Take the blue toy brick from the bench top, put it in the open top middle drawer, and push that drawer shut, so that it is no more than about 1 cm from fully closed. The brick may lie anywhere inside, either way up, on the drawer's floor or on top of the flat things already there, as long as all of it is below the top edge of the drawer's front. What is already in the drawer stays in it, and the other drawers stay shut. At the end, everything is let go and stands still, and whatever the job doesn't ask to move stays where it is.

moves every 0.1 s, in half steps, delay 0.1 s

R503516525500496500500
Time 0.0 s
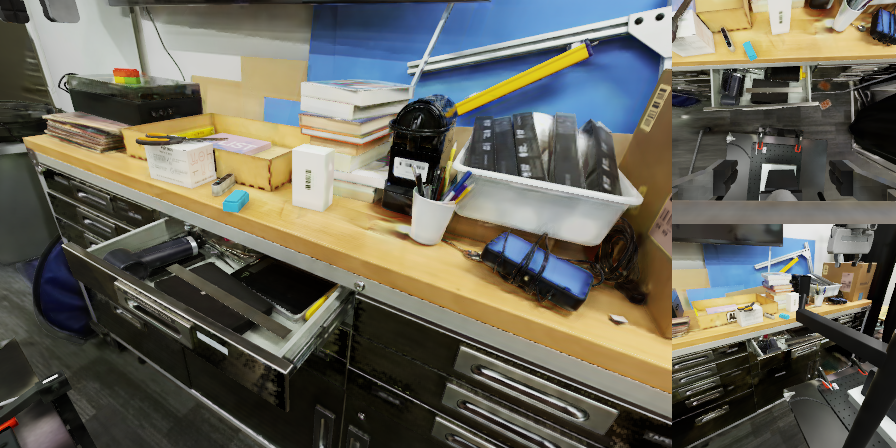C528 R440500327502600500584498446079e376417231

R507532551500492500500
R509538559499492502500
R510536557499492502500
R511530556500492500500
R509538563500492500500
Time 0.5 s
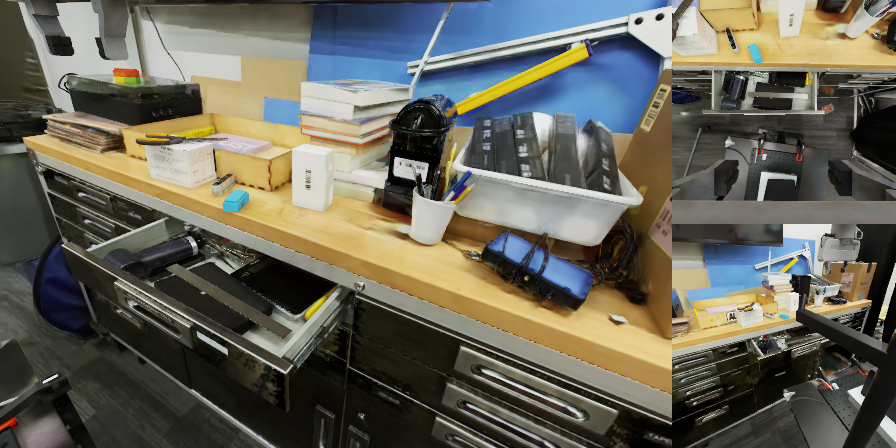C528 R442507339502600500587498451078e384413242

R507530546
R508526545501494503500
R507526551502492501500
R508540568500490500500
R508532549497494501500
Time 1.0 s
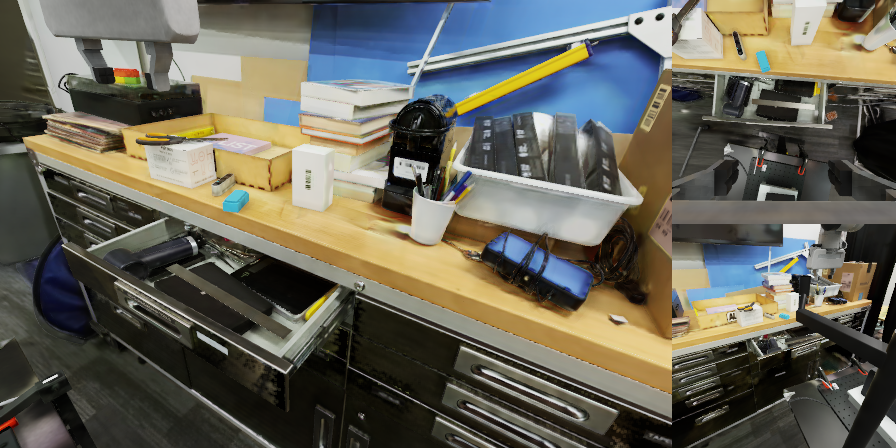C528 R444515352502600501590499457078e392410257

R509526543499494502500
R509526547500492500500
R510542564500490500500
R508534549500494500500
R508526545500494500500
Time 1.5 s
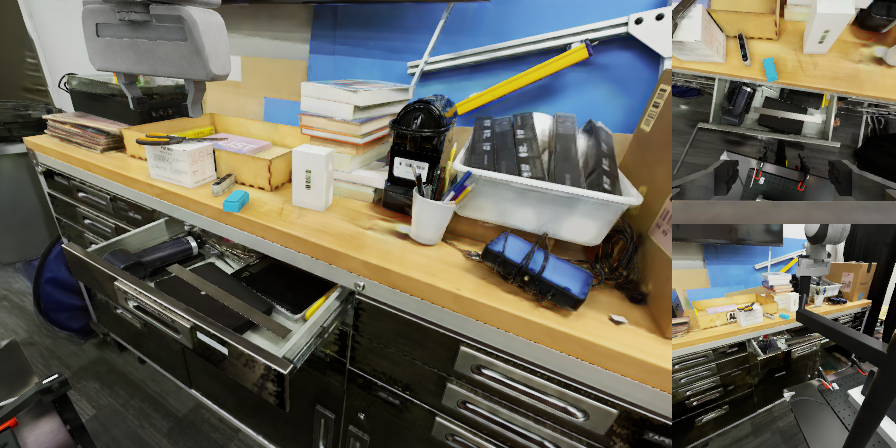C528 R446524365501600500593499463078e401412273

R508526549500492500500
R509540566499490502500
R511534548499494502500
R509526543500494500500
R508528549501492498500
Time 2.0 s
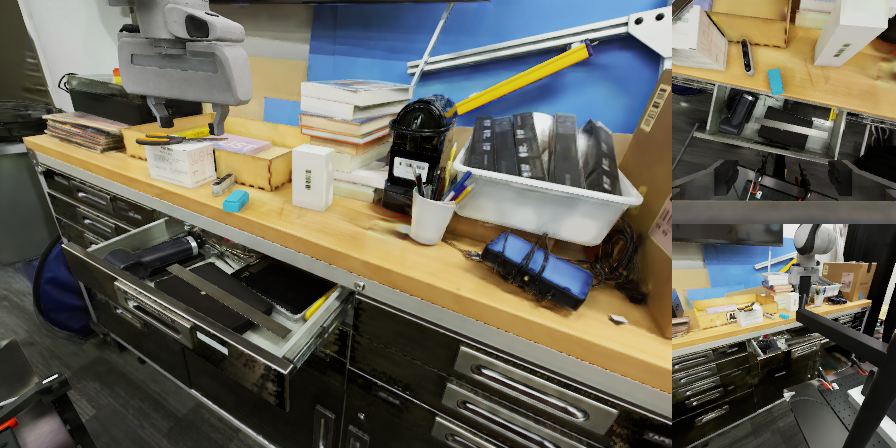C528 R448531377500600500595500469078e408416286

R508544565500490500500
R509536547497494501500
R510528541500494500500
R508530545500492500500
R507550558500490500500
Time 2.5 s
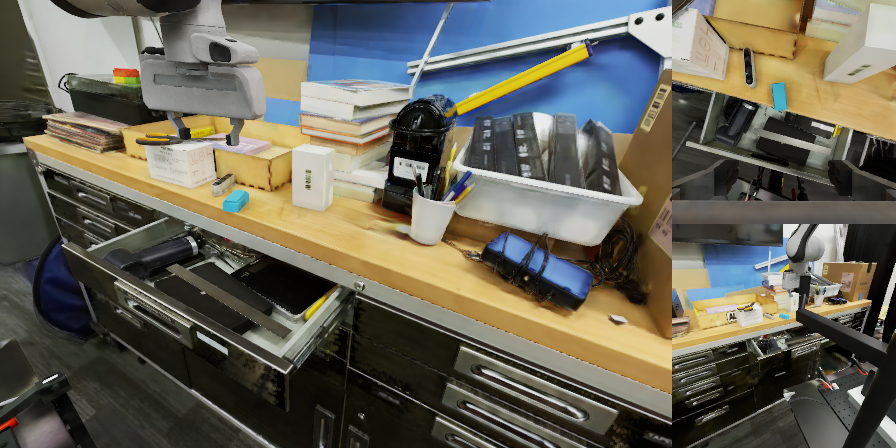C528 R450539389500600500597500476078e413422297

R507542544498494499500
R508536537500494500500
R507538539500492500500
R509554547499490502500
R507546539500494500500
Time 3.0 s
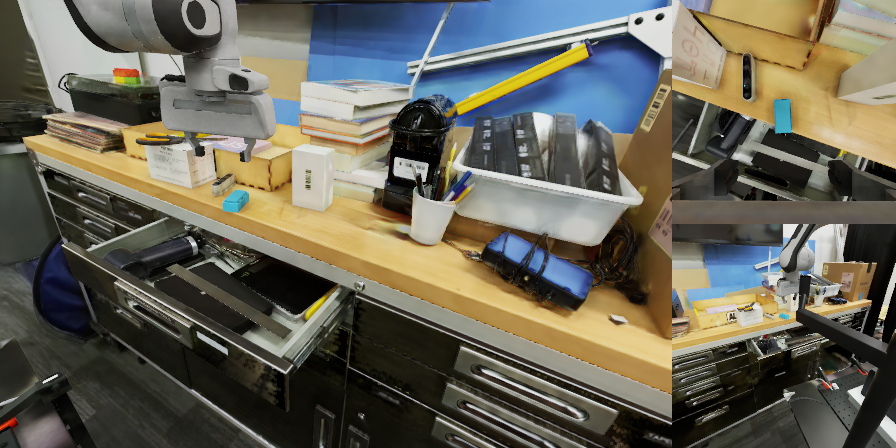C528 R451550400500600500598500483078e417431308

R505528526500496500500
R502522520
R502528520498496499500
R504526516
R504516512
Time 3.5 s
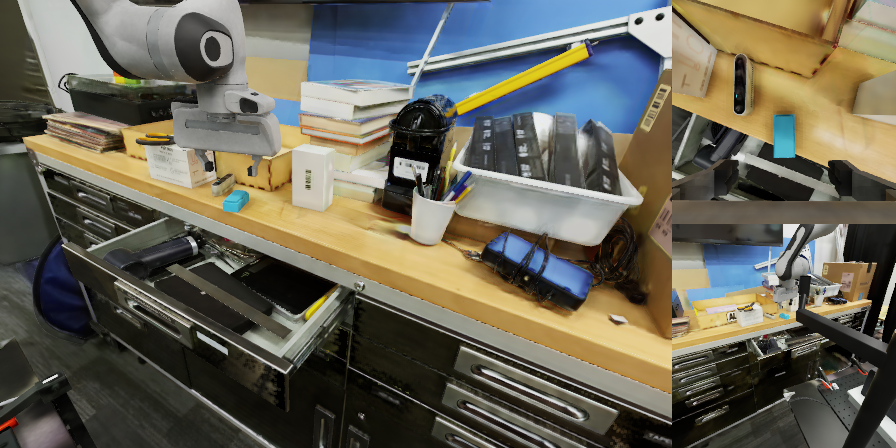C528 R452559406500600500599500486078e420439315

R504512509500498500500
R501514510
R503516511
R501514510
R502512508
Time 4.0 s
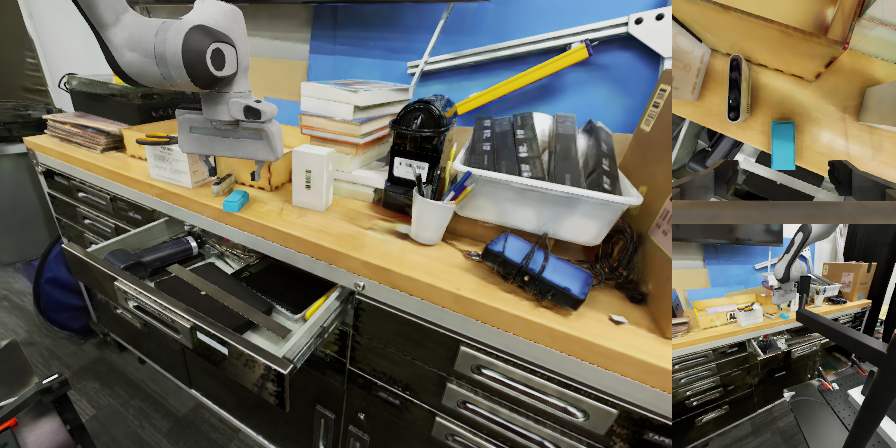C528 R452562408500600500599500487078e421442317

R501508505
R501504503
hold
hold
R500522500500498500500
R500538500
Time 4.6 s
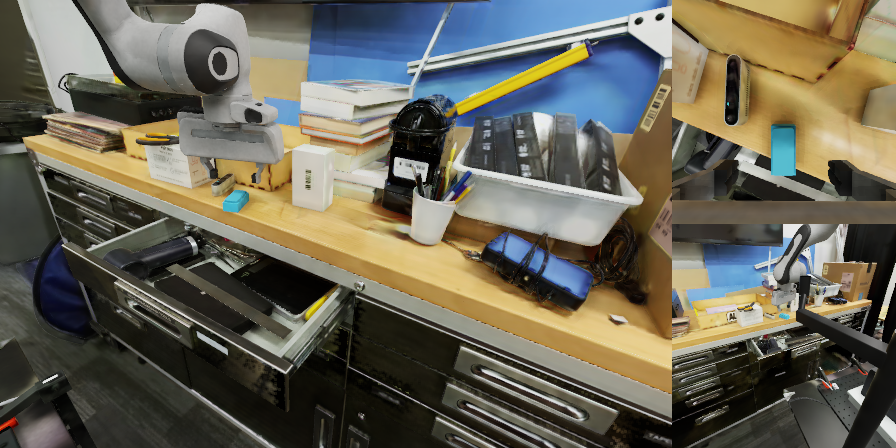C528 R453563409500600500599500487078e421443318

R501546503
R502534504
R501520503
R500518500
R500518500
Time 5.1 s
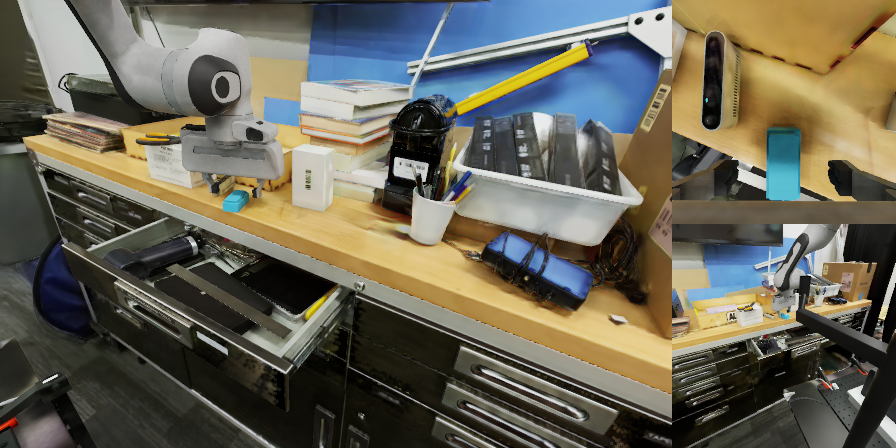C528 R452571409499600500599501488078e423448321

R502518501
R501516503
R501516503
R502514501
R502508501
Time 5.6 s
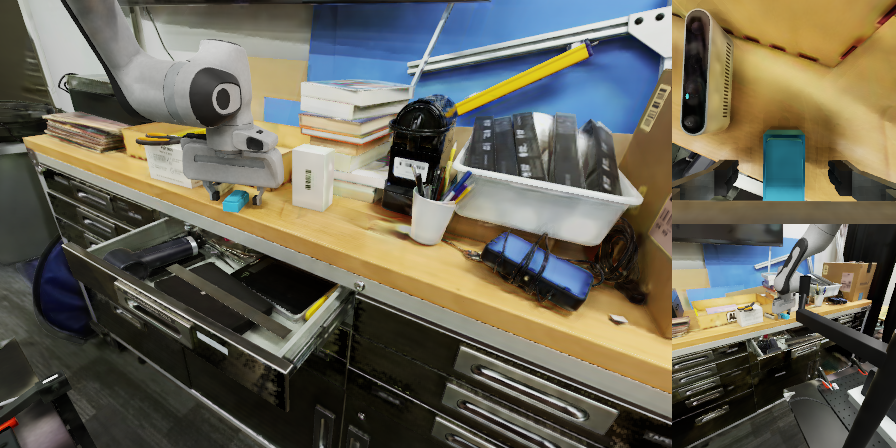C528 R452575409499600500599501488078e423450322

hold
hold
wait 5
R500500500500498500494
R500500500500498500494
R500500500500500500489
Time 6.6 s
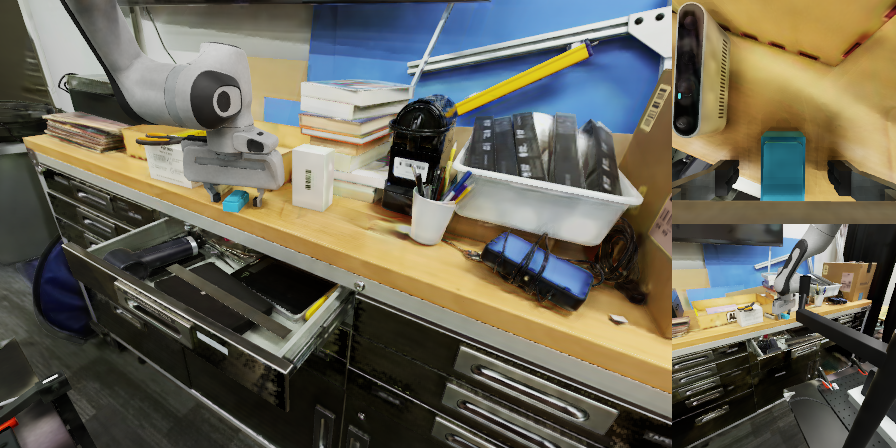C528 R453576409500600500599500488071e423451323

R500500500500500500489
R500500500500500500489
R500500500500500500489
R500500500500500500489
R500500500500500500489
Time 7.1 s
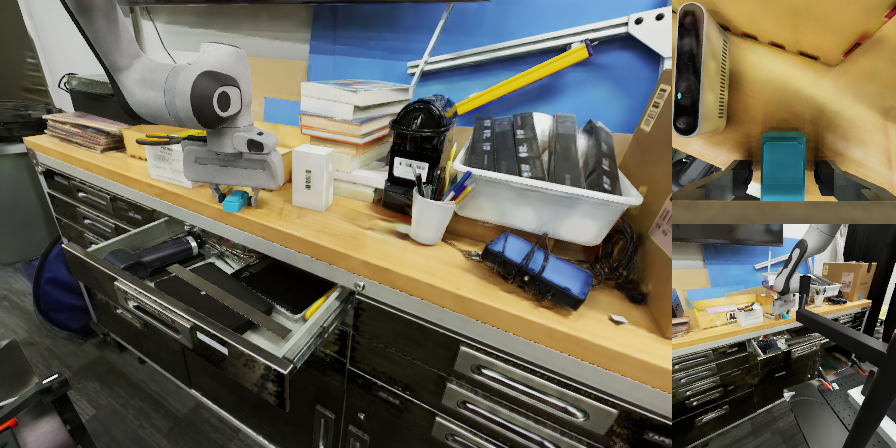C528 R453576409500600500599500488053e423451323

R500500500500500500489
R500500500500500500489
R500500500500500500489
R500500500500500500489
R500500500500500500494
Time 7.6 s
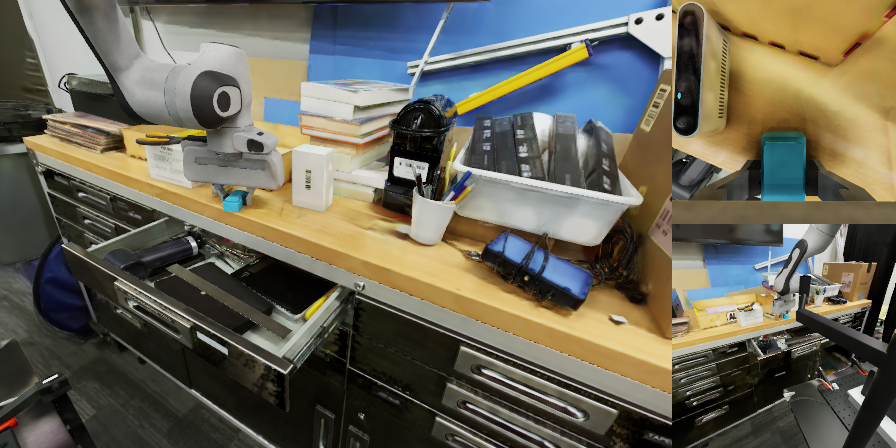C528 R453576409500600500599500488031e423451322

R500500500500500500494
R499472497500500500494
R498446492500500500504
R491426469500508500500
R482430448499518502500
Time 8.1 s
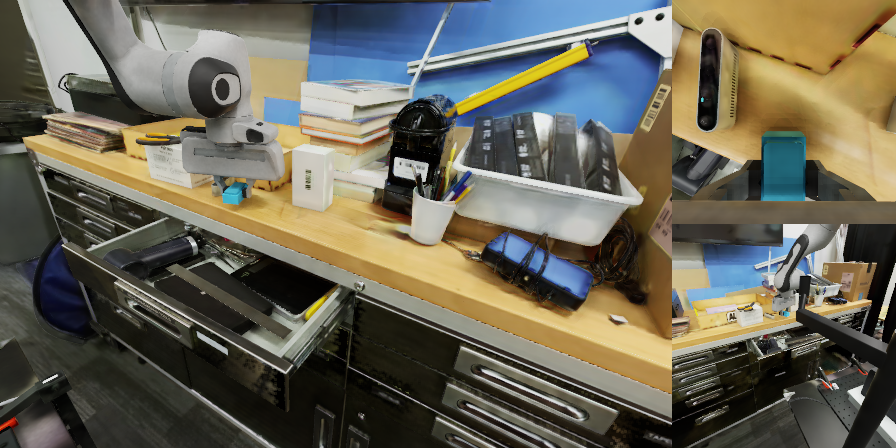C528 R453569408500600500599500487031e422447321

R488466458500514500500
R495492485
R501508503
R499504502
R502496501
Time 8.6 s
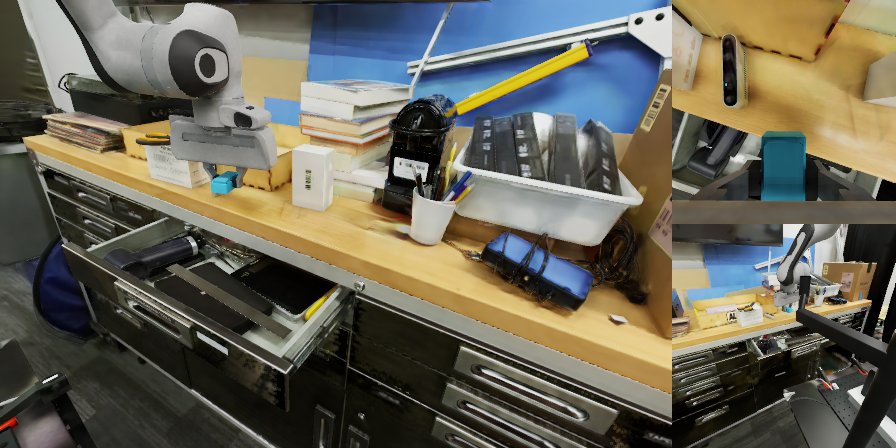C528 R451563402500600500598500480031e420439315

hold
hold
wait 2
R501504468497506501500
R502506438497512501500
R502504443499510502500
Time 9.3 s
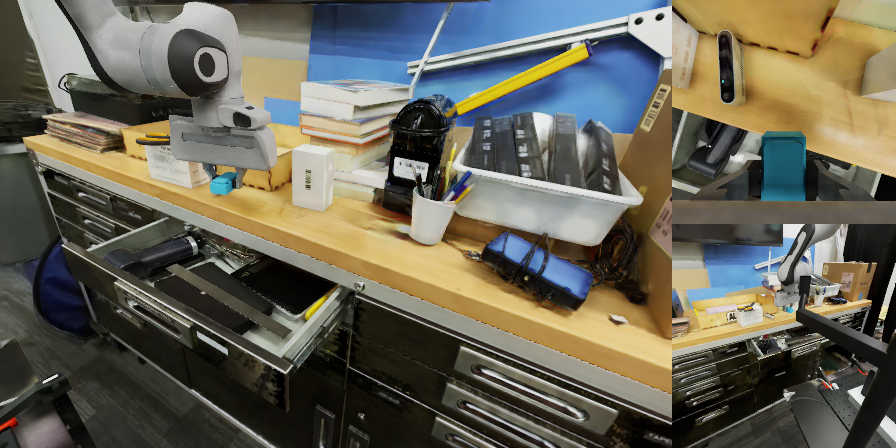C528 R451564399500600498597500477031e420438314

R500508449502512501500
R500516446499514502500
R502522431499514502500
R504530439499514502500
R502542450499516502500
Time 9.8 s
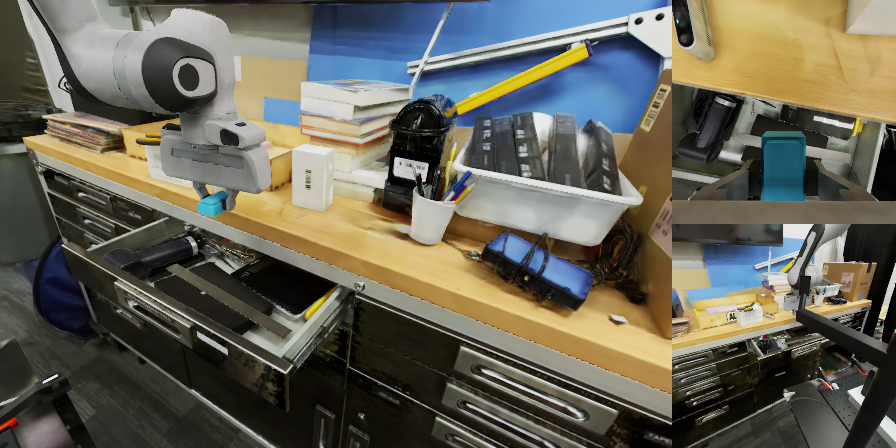C528 R451567383499600497594500466031e420434310

R500552458499516502500
R500562469500516500500
R502566480498516499500
R503568488497514501500
R502570492499508502500
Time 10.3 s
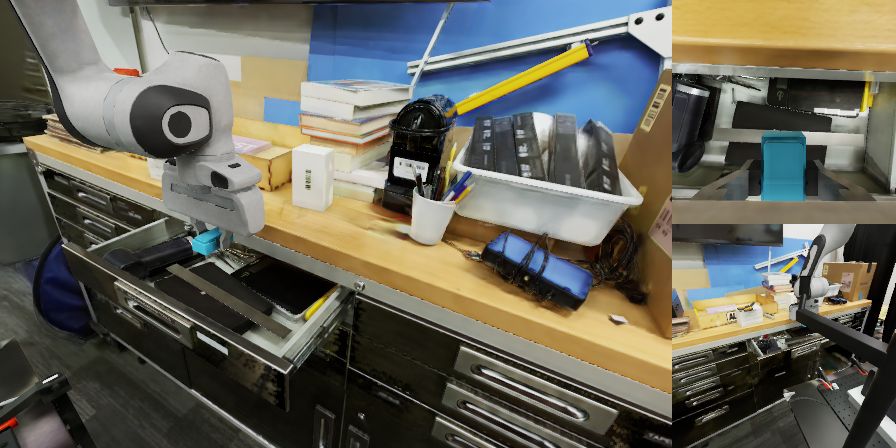C528 R451581373497600495588500452031e422439314

R504566498
R502560497
R500544500
R501532503
R502528504
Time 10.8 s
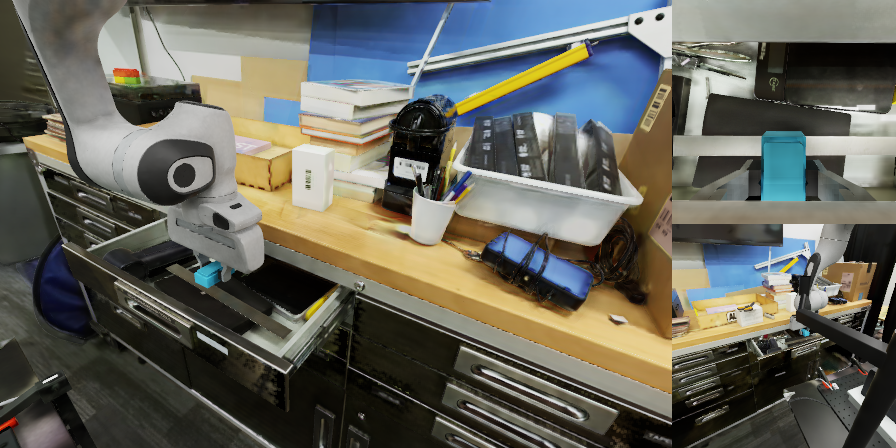C528 R451595371497600495587500450031e426449320

R502532501
R502526501
R503518502
R502516504
R501518503
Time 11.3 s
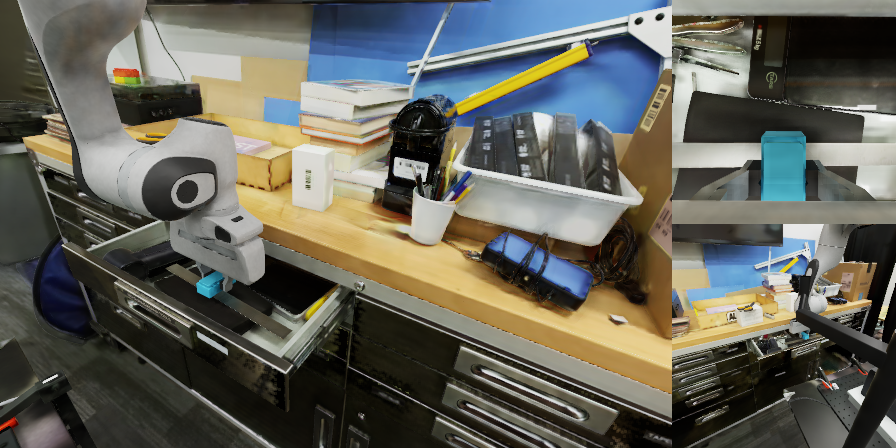C528 R451601371497600495587500450031e427453322

R502520501
R502518501
R502510504
R502504504
hold
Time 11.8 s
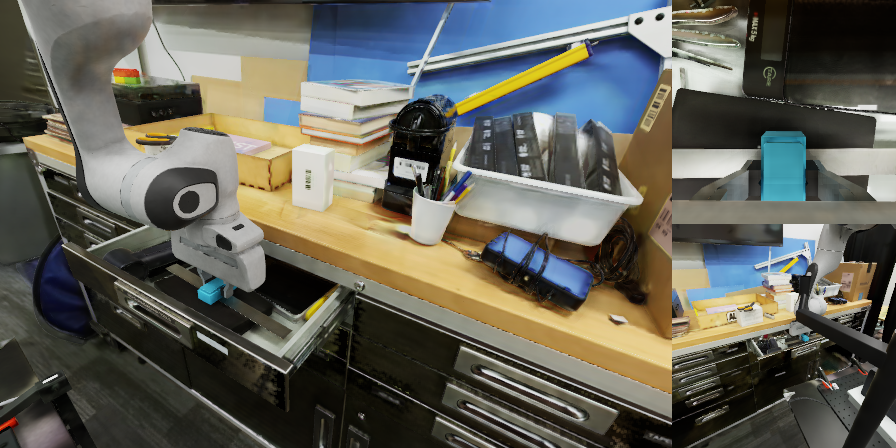C528 R452604371497600495587500450031e428456323

hold
hold
R500502500500500500540
R500502500500500500540
R500502500500500500537
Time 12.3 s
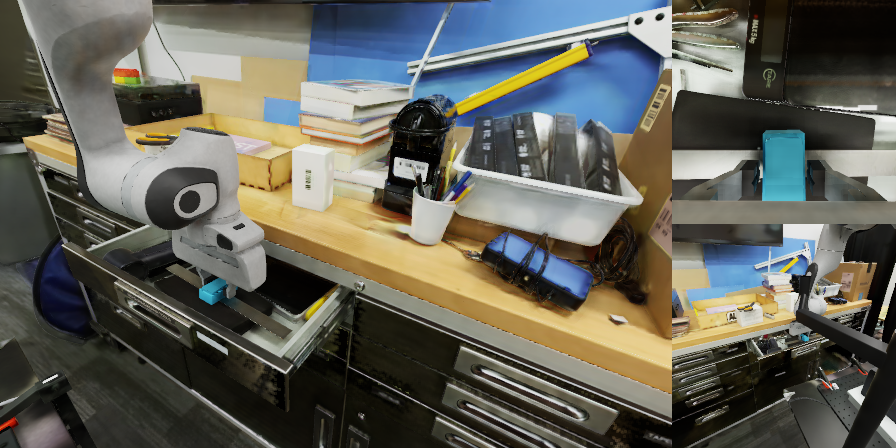C528 R452604372497600495587500450051e428456323

R500502500500500500515
hold
hold
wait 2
R493476491
R488452486
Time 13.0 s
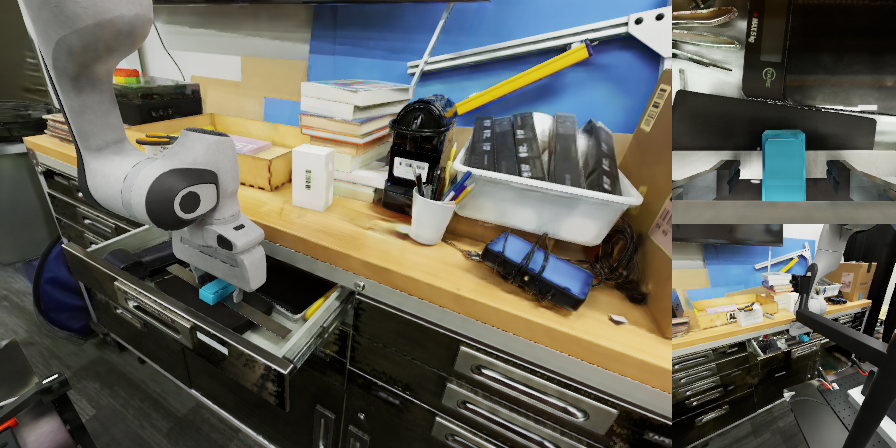C528 R452604371497600495587500450075e427455323

R473436463508500495500
R460442446514500492500
R452454432518500490500
R455456436518500490500
R476470467510500494500
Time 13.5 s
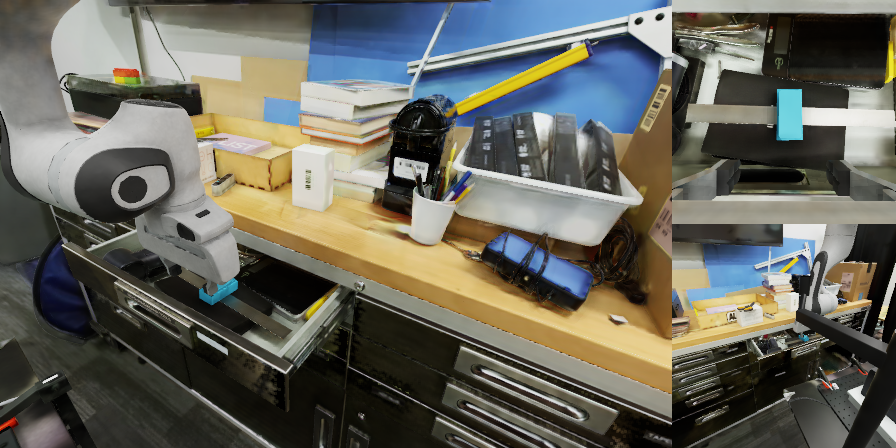C528 R444592361502600505587500451075e423443317

R491488488
R505502503
R503500502
hold
hold
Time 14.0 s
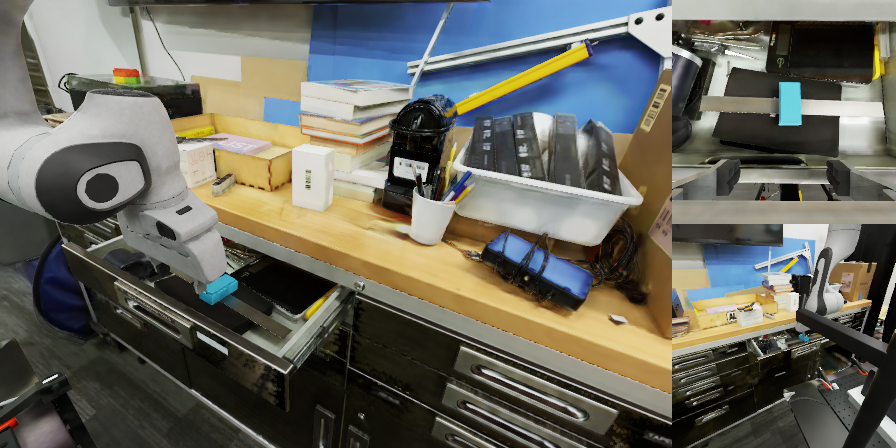C528 R442589358504600508587500451075e421440315

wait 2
R481502477501500498500
R462504454
R457502447
R466516456502502497500
R471532462
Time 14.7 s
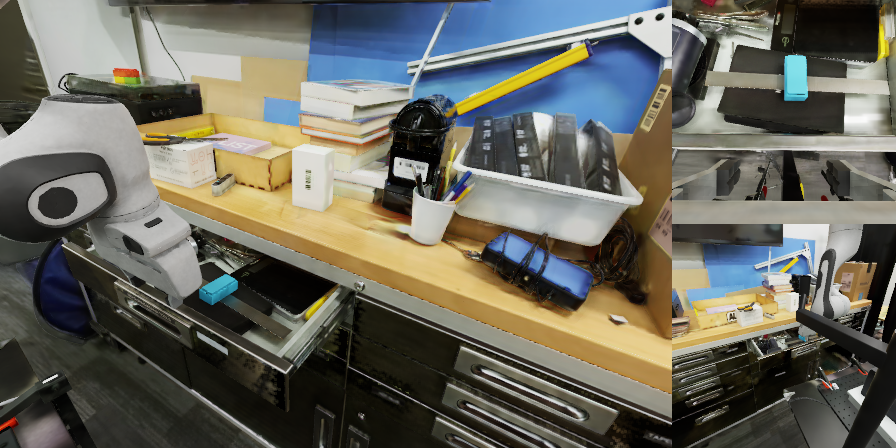C528 R435590350504600508587500451075e419441317

R470542461502500497500
R485554482504500498500
R504562505505502496500
R510550511
R510526515504500498500
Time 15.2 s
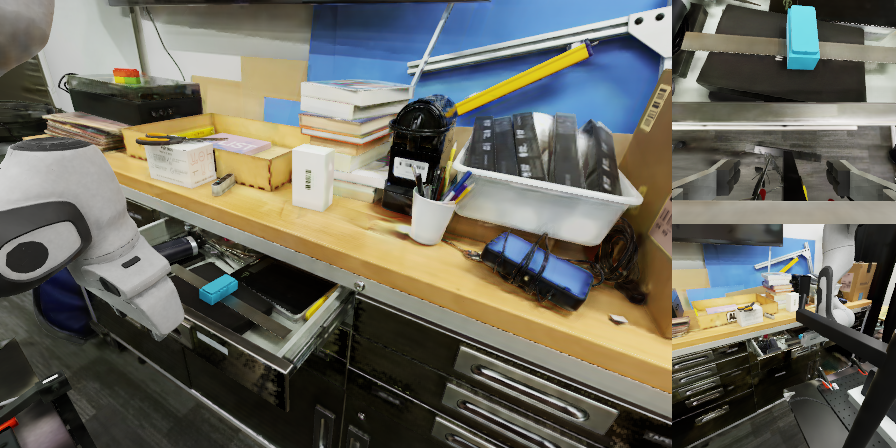C528 R431602345507599510587500450075e419451324

R512502523507500497500
R513502524
R510506515
R508502510501500498500
R511500513504500498500
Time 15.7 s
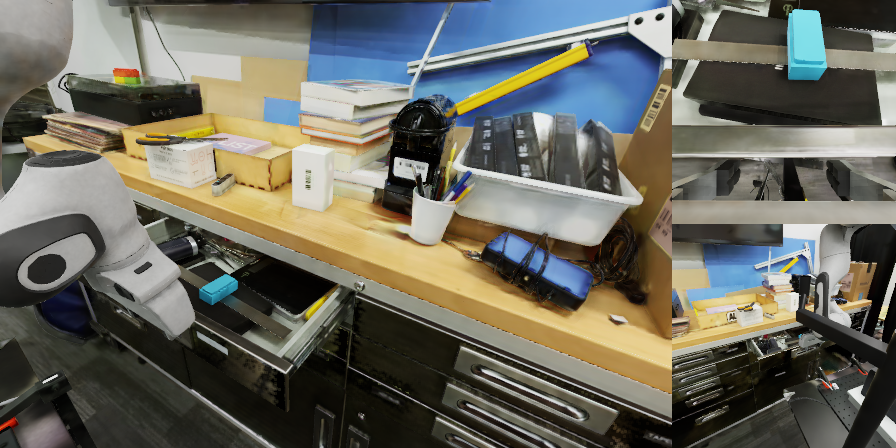C528 R433604349508599514587500450075e420456326

R511500516
R514502520504500498500
R520502533507500497500
R525502540509500493500
R532500552511500493500
